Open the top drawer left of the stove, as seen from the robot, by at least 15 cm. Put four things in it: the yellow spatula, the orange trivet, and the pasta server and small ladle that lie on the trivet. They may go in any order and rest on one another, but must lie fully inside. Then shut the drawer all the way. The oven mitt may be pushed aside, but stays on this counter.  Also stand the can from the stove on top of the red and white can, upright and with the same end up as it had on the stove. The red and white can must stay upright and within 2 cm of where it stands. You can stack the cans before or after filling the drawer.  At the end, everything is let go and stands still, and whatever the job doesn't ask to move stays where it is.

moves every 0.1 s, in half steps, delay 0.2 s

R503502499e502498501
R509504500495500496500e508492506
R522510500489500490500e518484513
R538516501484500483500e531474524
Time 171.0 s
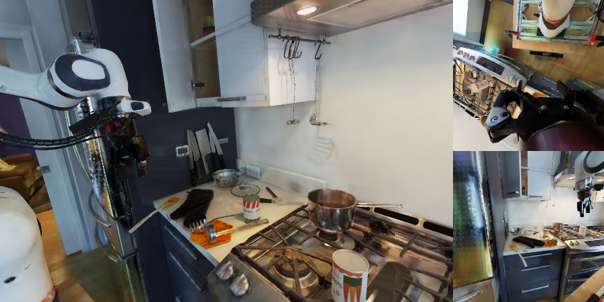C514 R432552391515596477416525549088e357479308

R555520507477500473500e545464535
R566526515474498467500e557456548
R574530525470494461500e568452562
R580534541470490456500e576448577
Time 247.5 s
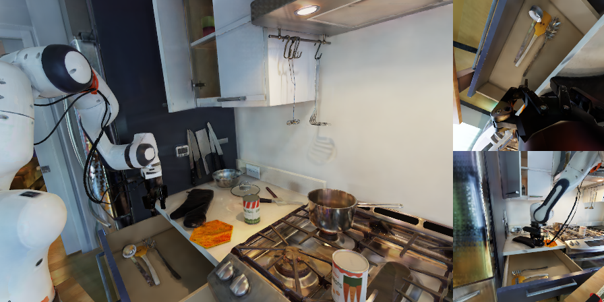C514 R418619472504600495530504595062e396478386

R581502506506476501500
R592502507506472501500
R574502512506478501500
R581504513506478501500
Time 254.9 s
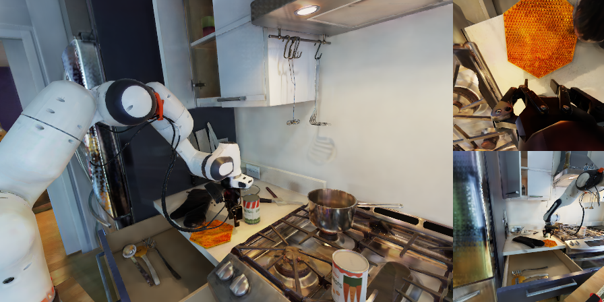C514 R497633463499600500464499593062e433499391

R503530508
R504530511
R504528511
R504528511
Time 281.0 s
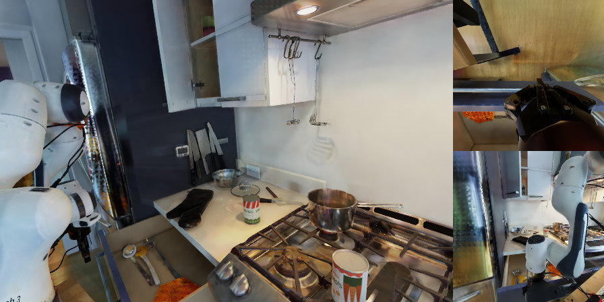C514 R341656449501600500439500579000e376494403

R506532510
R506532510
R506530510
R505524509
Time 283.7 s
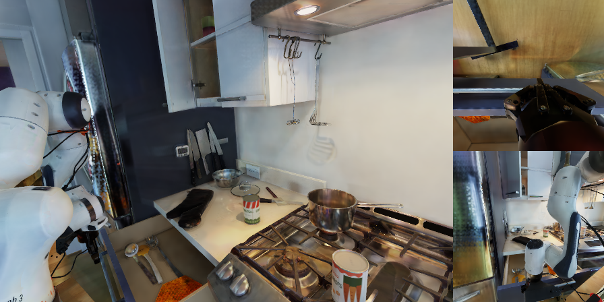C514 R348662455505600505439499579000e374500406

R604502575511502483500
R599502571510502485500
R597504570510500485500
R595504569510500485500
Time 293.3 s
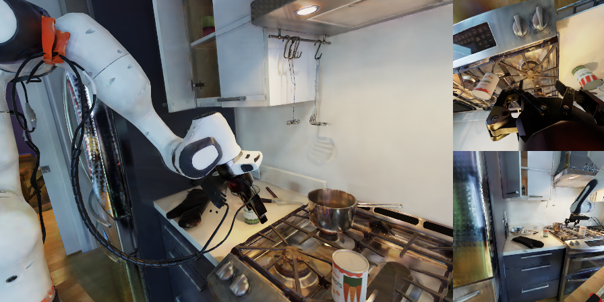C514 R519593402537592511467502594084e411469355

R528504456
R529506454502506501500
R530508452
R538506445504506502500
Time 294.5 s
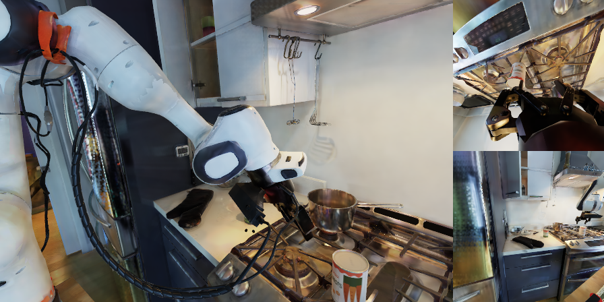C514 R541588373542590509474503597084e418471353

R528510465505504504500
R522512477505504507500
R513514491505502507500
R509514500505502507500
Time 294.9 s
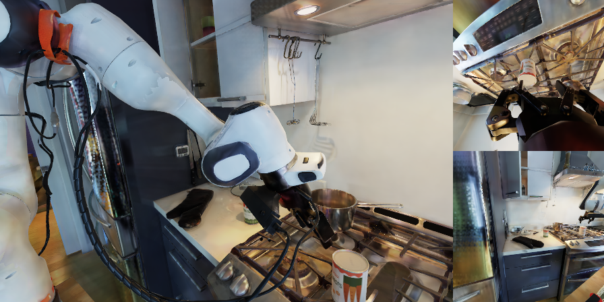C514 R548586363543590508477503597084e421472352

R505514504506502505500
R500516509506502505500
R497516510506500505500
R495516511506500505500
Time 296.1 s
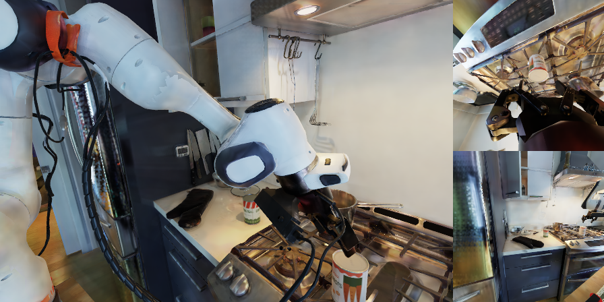C514 R554585357544590507479503598084e425474352

R485514522505500504500
R490510515
R492506507
R494502499
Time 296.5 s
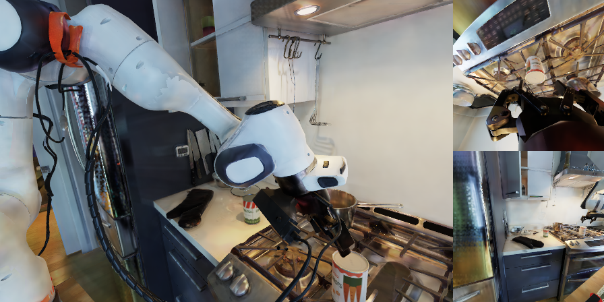C514 R553587360542590509478500598084e425474352

R495500497
R495500496
R495500496
R497498496
R496498498
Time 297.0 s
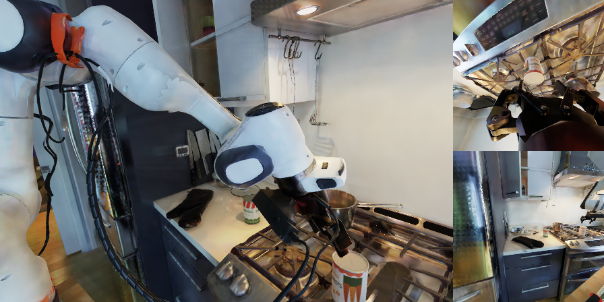C514 R553588360541591509479500598084e425474352

R498496499
R498496499
R498496499
R498496499
R498496499
R498496499
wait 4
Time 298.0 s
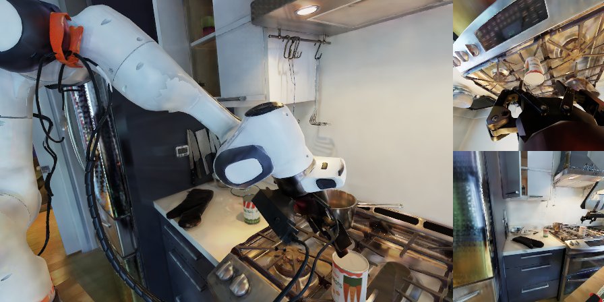C514 R552587360541591509479500598084e425474352

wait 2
R517522502
R533542501
R546560502
R558574504
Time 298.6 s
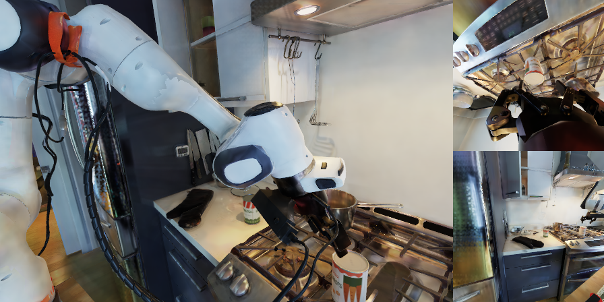C514 R552588360541591510478499598084e426475353

R564576507
R563574508
R554556508
R549548509
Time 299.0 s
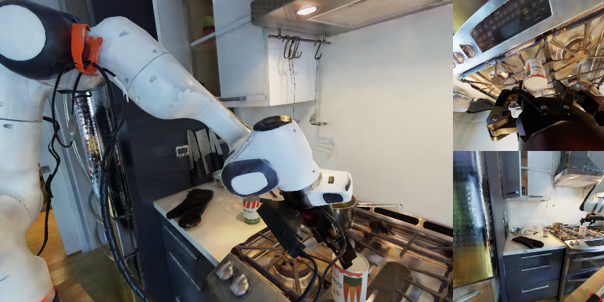C514 R556597360540591510478500598084e432478354

R545542509
R542540509
R537534507
R534532508
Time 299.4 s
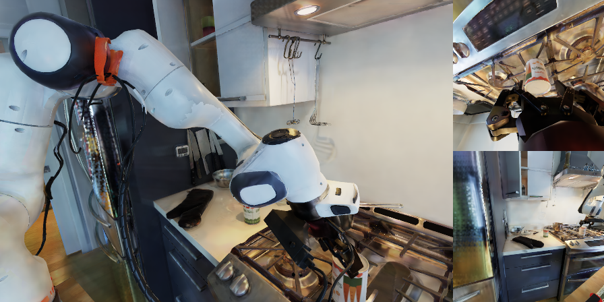C514 R559602360540591509478500598084e437482356

R532530507
R532530507
R532532507
R532534507
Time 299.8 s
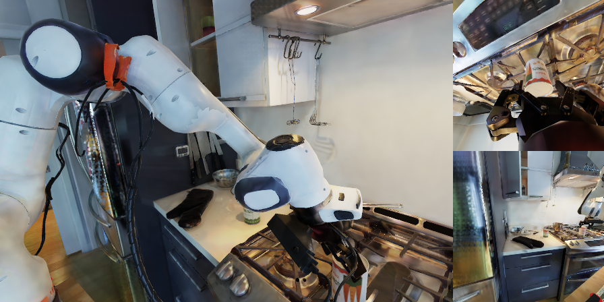C514 R561605360540591509478500598084e439484356

R530532506
R528526507
R526520506
R523516507
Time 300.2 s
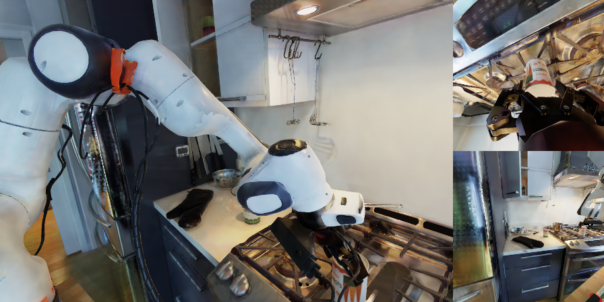C514 R562607360540591509478500598084e441485356

R523514507
R522514506
R518514504
R514512503500500500460
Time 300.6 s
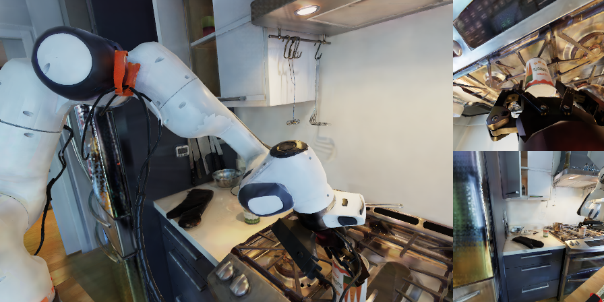C514 R563608361541591509478500598084e442486357

R508506502500500500460
R504500502500500500460
R499498502500500500460
R497498501500500500460
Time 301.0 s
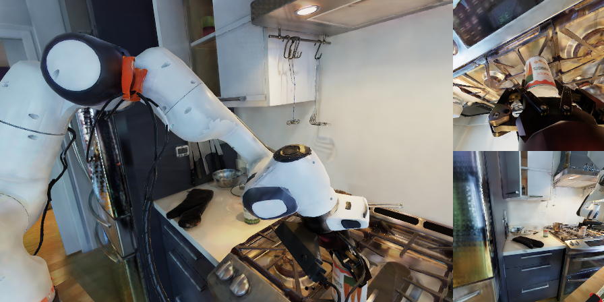C514 R565609361541591509478500598075e444488357

R496498500500500500460
hold
hold
hold
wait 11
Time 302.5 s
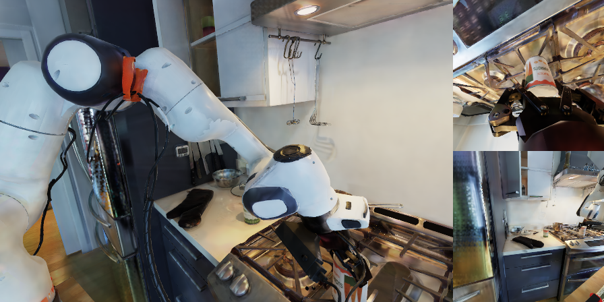C514 R565609361542590509478500598075e444488357

hold
R497470501
R497442501
R492414521502496501490
R486392542502494501490
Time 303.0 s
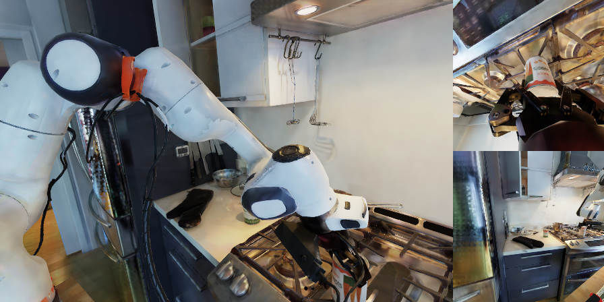C514 R564609361542590509478500598075e443487357

R475398564501490503490
R466416579501490503490
R461436584499490502490
R461450584499490502490
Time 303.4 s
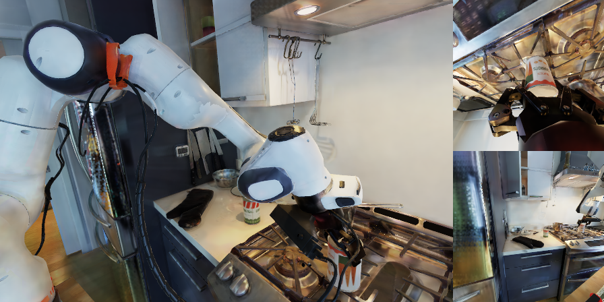C514 R562597370542590512473500596075e437482358

R463454580498490504490
R467454577499490502490
R479458548499494502490
R481458548497494501490
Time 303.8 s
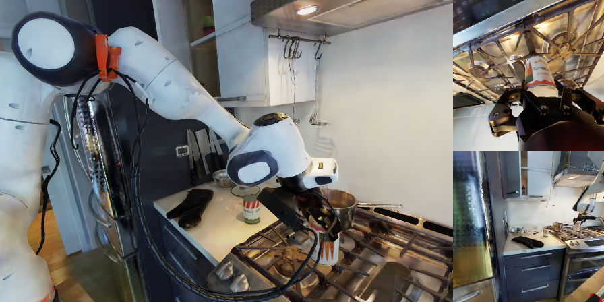C514 R556593384540590515466499594075e431479359

R478456554497492501490
R474454567497490501490
R481458553499494502490
R479460557499492502490
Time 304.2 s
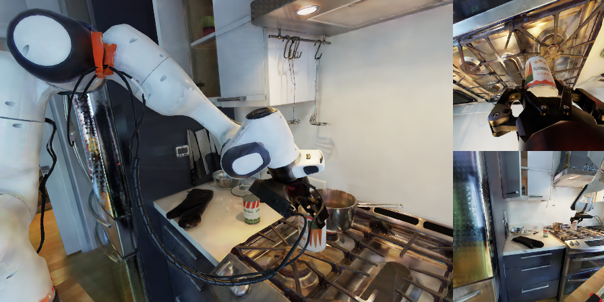C514 R552590393539590517460500592075e428477361

R480460559499490502490
R476460571499488502490
R483462554499492502490
R481464562499492502490
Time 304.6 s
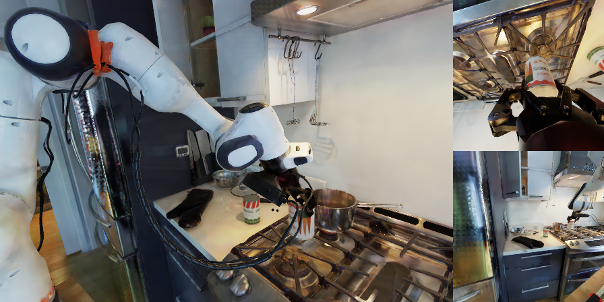C514 R548588403538590520454500589075e425476362

R481464566499490502490
R477464578498486499490
R485466562500490500490
R485468566500488500490e495496497
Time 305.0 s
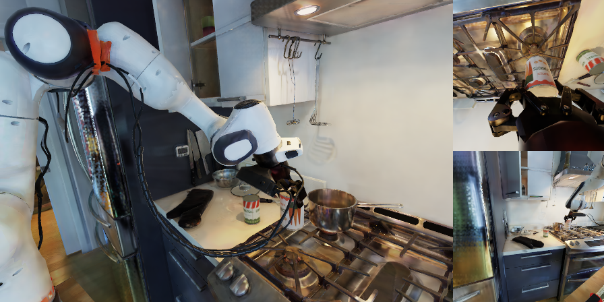C514 R543586413536591522448500586075e424476363

R486468569499488502490
R484468579497484501490
R494468557498490499490
R493470564500488500490
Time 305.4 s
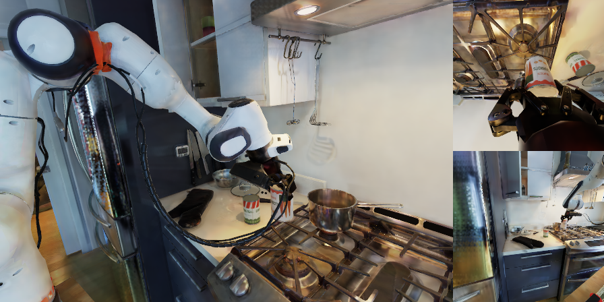C514 R538585424534591525441499581075e423475364

R493474568500486500490
R487474581497482501490
R497476565497484501490
R497480570498482499490
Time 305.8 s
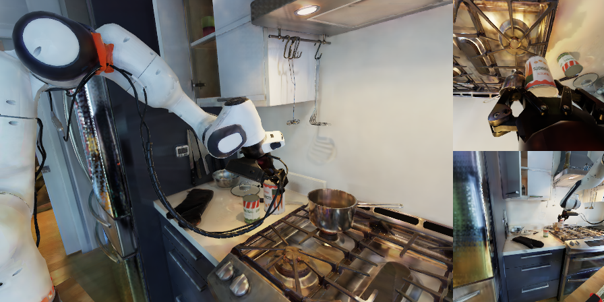C514 R533584433532590529435499576075e422475365

R501484570496482498490
R502486572496482498490
R503488571498484499490
R507488563498486499490
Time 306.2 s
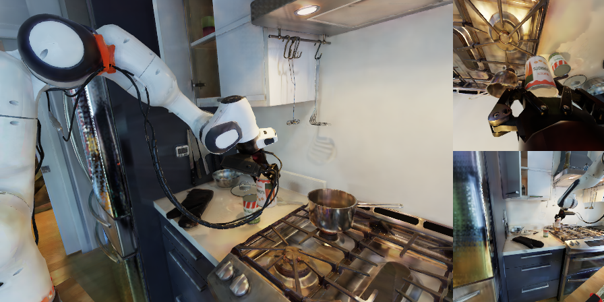C514 R529583443529590531429499570075e421476366

R512490553498488499490
R516490545496490498490
R519490538498490499490
R518488536498492499490
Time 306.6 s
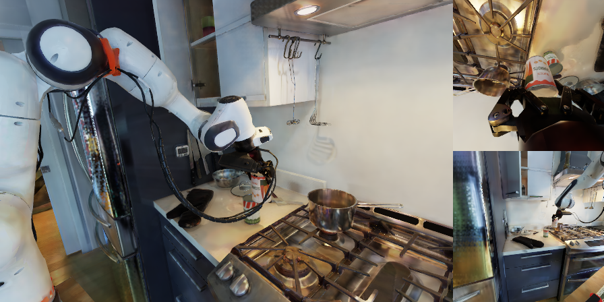C514 R526583450527590533424499565075e422477368

R520488532497494501490
R518488531497494501490
R518488531498494499490
R519488529498494499490
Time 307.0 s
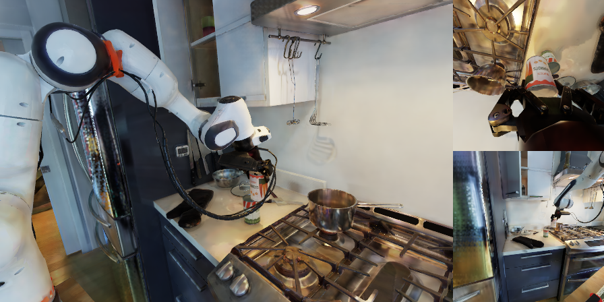C514 R525583453526590534422499563075e422477369

R520490523
R523490518
R524490514
R524488514
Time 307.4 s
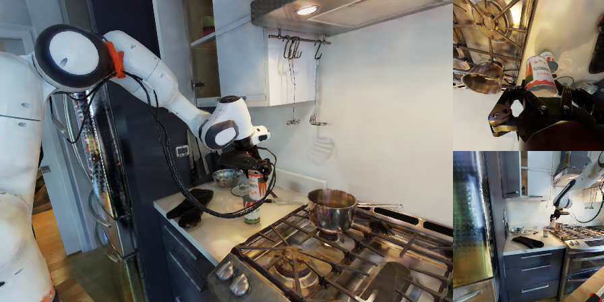C514 R524583455525590535421499561075e423478370

R522488513
R523488511
R521490508
R514494503
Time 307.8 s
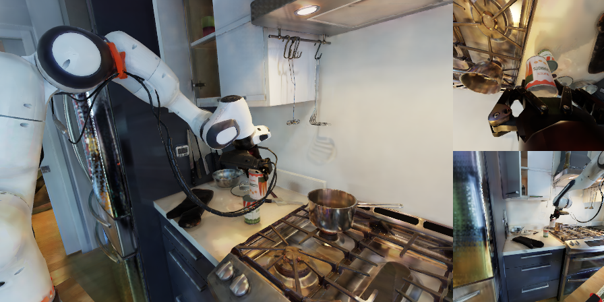C514 R526582457525591535420499560075e424478370

R507498499
hold
hold
R496500500
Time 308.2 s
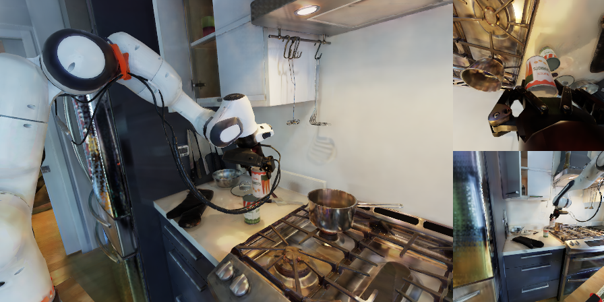C514 R528581457525591534420500560075e425479371

R496498500
R496498498
R496498498
R497498496
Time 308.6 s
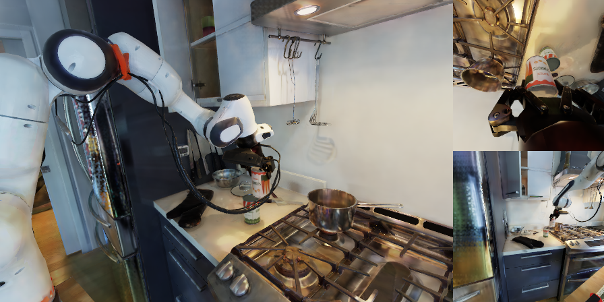C514 R528582458525591534420500560075e425479371

R497498496
R484506519
R471514541
R459522565
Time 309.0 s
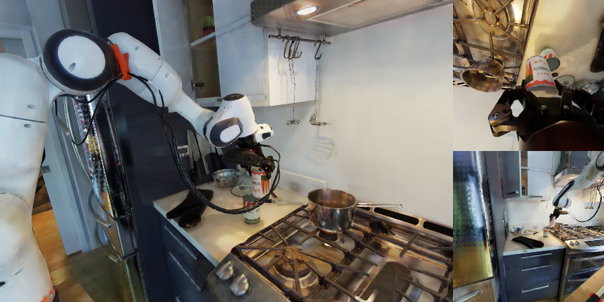C514 R528582458525591534421500561075e424479372

R458528573
R474524558
R486524551
R499520544
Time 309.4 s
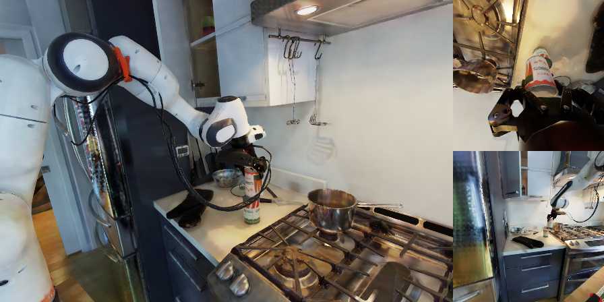C514 R519584466523592533420499560075e423480374

R503520539503502495490
R503516535503502495490
R506520528503502495490
R509520522
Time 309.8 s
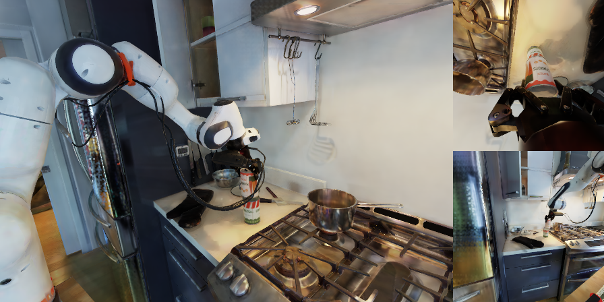C514 R517587471523592533420499560075e423482377

R512522517
R514518513
R514518512
R514518512
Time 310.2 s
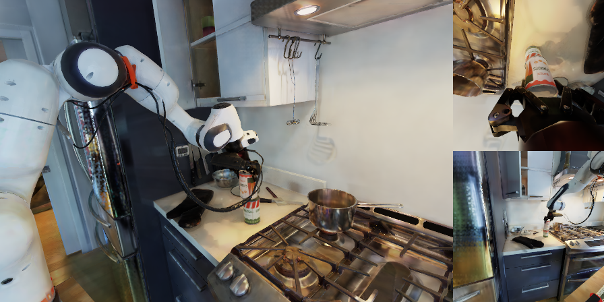C514 R516590473524592532421499561075e424483379

R513520511
R512516512
R512512512
R510508512
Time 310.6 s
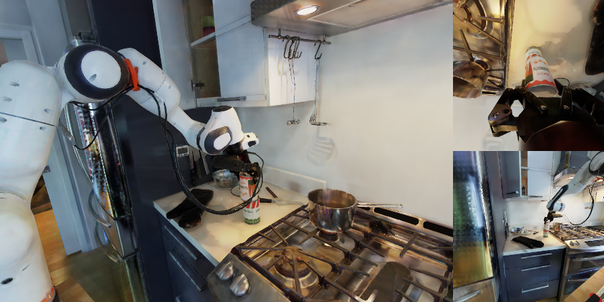C514 R516592473524592532421499561075e424484379

R511508510
R511508510
R511508510
R509508509
R504508506
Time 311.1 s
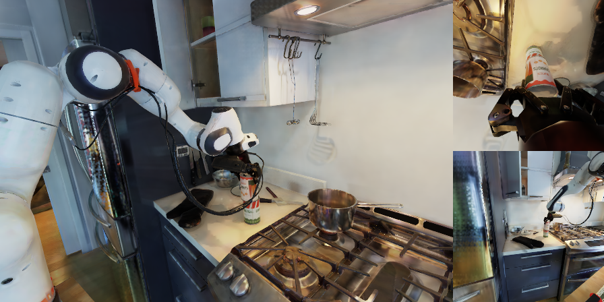C514 R517592473525591533421500561075e425484380

R501506503
R497506501
R496506498
R496506498
